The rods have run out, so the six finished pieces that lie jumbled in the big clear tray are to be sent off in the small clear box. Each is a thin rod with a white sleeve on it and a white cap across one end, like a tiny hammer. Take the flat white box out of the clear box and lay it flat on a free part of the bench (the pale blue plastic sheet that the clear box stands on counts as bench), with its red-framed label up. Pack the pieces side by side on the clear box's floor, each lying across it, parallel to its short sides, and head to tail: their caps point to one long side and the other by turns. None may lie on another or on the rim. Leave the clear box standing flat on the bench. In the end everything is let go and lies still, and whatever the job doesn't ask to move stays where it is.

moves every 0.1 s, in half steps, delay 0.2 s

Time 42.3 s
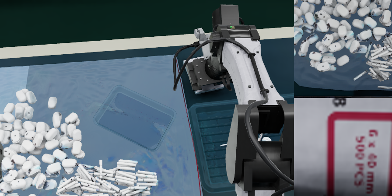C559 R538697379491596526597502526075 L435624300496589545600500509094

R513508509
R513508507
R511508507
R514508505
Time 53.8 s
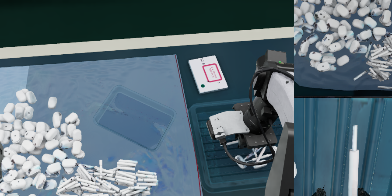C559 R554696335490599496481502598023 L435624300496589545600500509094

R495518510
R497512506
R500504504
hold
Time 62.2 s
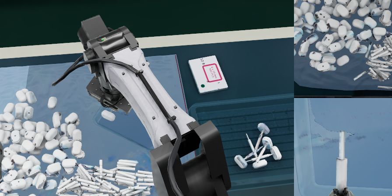C559 R482683353496599515586511450005 L435624300496589545600500509094

R500494502
R500496500
R500496500
R502496498
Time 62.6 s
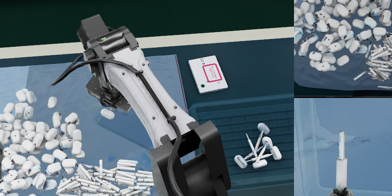C559 R482683354496599516586512450005 L435624300496589545600500509094

R502496498
R502496498
R502496498
R502496498
R500496498
R500494500
R498492500
R498492500
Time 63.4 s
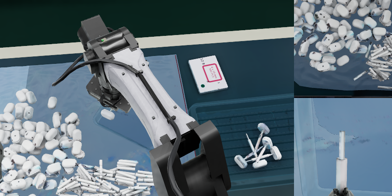C559 R482684354496599516586512450005 L435624300496589545600500509094

R488506515504498504508
R481520530507498507500
R479540532507498507500
R479558530505498507500
R482572520499496506500
R489578511496496502500
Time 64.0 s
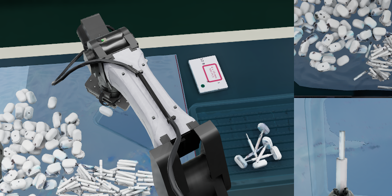C559 R480683357493598520586516451005 L435624300496589545600500509094

R491578505494496501500
R494578501492498499500
R496578498490498497500
R496574498490498497500
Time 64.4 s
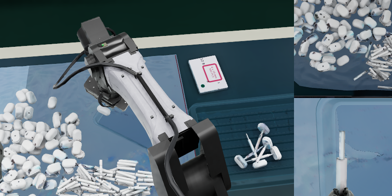C559 R479687359491597522586519452005 L435624300496589545600500509094

R497576492488498497500
R499578486486498495500
R502578482486498495500
R501574486488498497500
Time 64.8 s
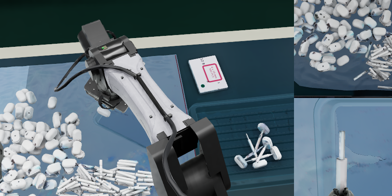C559 R479689359491597522586519452005 L435624300496589545600500509094

R501566490488500497500
R498552496492500497500
R496548498492498499500
R498548498492500497500
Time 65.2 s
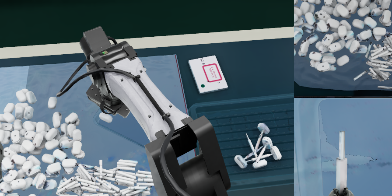C559 R479692357492598520586517452005 L435624300496589545600500509094

R498548496492500497500
R498544496492498497500
R498528498
R498508502
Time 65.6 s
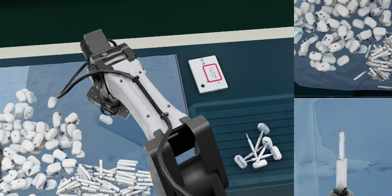C559 R480696357493598518586515451005 L435624300496589545600500509094

R498498504
hold
hold
hold
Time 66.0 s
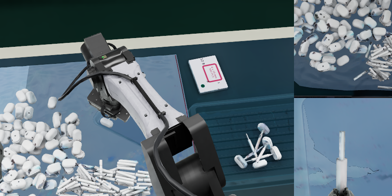C559 R479699357493598516586514451005 L435624300496589545600500509094

hold
hold
hold
R500498498500502500514
R500498500500502500508
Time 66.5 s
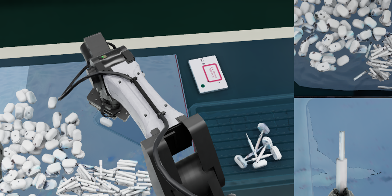C559 R479699357493598516586514452005 L435624300496589545600500509094

hold
hold
hold
hold
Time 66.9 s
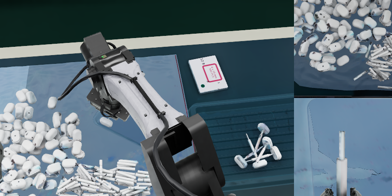C559 R479698357493598517586515452014 L435624300496589545600500509094

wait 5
R502478498
R504454496
R517420492498500498500
R530394483492500495500
R557406472489502493500
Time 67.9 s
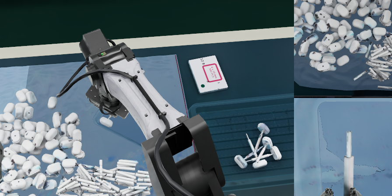C559 R478695358492598518586516452014 L435624300496589545600500509094

R582432462485502492500
R608466449479502488500
R614468450481500490500
R605456457487498493500
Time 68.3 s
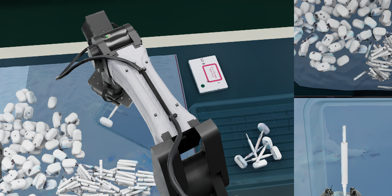C559 R484685357494599515585513449014 L435624300496589545600500509094

R597452460490496495500
R564458467494494497500
R566464465492494495500
R572468461490494495500
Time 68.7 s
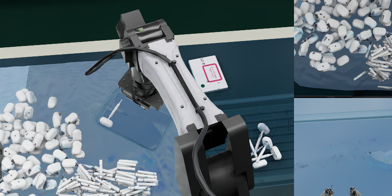C559 R500683354498600507584505446014 L435624300496589545600500509094

R589468455488494495500
R574466462492496495500
R576462462492494495500
R577464460490494495500
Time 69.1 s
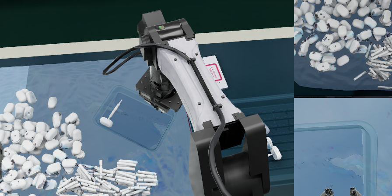C559 R510683351500600503583501445014 L435624300496589545600500509094

R589466453489494493500
R571470457491494493500
R577468456491494493500
R579468456489492493500
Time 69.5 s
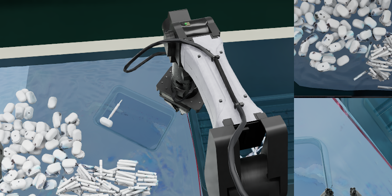C559 R521682349501600499583498444014 L435624300496589545600500509094

R594466450487494491500
R575468456489494491500
R579468452489494489500
R580468450489492489500
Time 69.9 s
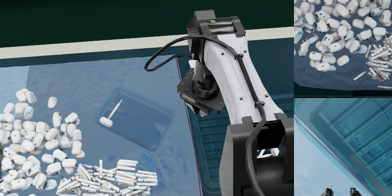C559 R532681347502600495582495444014 L435624300496589545600500509094

R592466445487492489500
R573466451489494491500
R575468452487494491500
R568468451487492491500
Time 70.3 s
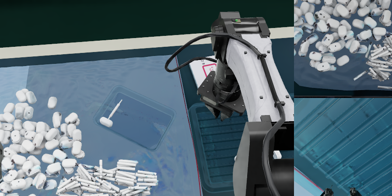C559 R543681344505600491582491444014 L435624300496589545600500509094

R565468453487492491500
R563468456489492491500
R555468459491494493500
R544468462493492493500
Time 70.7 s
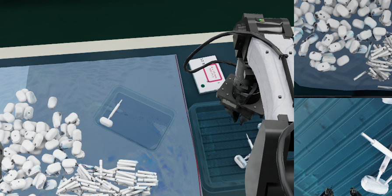C559 R552680341507599487582487444014 L435624300496589545600500509094

R536468466493492493500
R532468467493492493500
R530468467493494493500
R531468469495494493500
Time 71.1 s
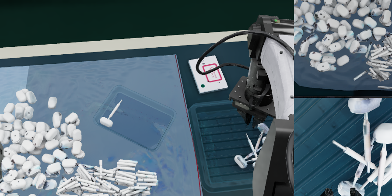C559 R558680340508599485582485445014 L435624300496589545600500509094

R531468471495496493500
R531468471494496495500
R525468472496494496500
R519470476496494496500
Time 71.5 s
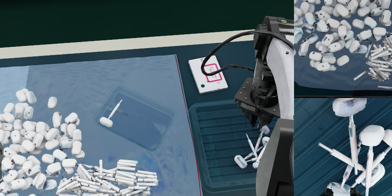C559 R561680338508598483582484445014 L435624300496589545600500509094

R512470477496494496500
R510470479496494496500
R510470479497496494500
R510470479497496494500
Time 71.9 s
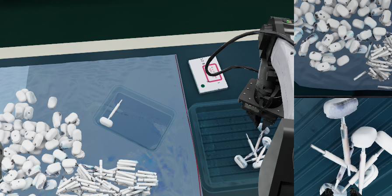C559 R562680338508598483582484445014 L435624300496589545600500509094

R510472481498496496500
R507474487
R505482490
R503494494
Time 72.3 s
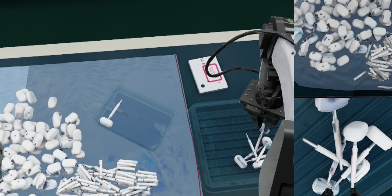C559 R563677336510598482583481447014 L435624300496589545600500509094

R500504498
R498508500
R498508500
R498508500
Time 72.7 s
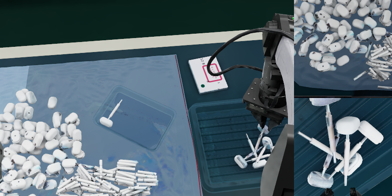C559 R564675335511598482583481447014 L435624300496589545600500509094

R498508500
R498508500
R500508500
R498508500
R498506500
R506528501496502504500
R512548501493502505500
R516570498489504509500
R514586497487504511500
R510586499489502511500
R502574502493502511500
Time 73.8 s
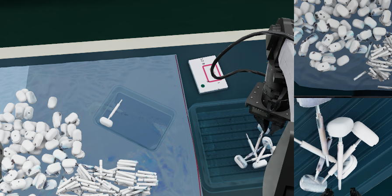C559 R566679334510597479582480447014 L435624300496589545600500509094

R498558504497500510500
R496550504499500508500
R494548501499500508500
R494546501499500508500
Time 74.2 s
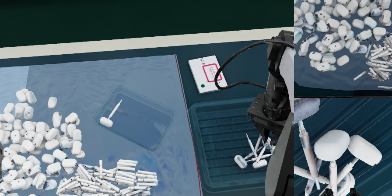C559 R568687332508596474582479447014 L435624300496589545600500509094

R496540504499500506500
R494538501499500506500
R494536499497500508500
R492536495497500508500
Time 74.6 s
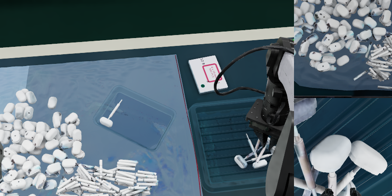C559 R568690331507596473582479447014 L435624300496589545600500509094

R494530499497500506500
R494528499497500506500
R493522505499502506500
R494522503499502506500
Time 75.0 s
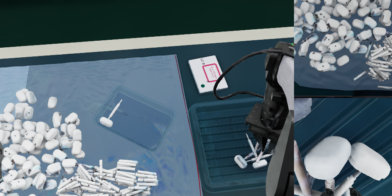C559 R568692329507596471582478448014 L435624300496589545600500509094

R494522503499500506500
R494522503499502506500
R494520503
R496516502
R498508502
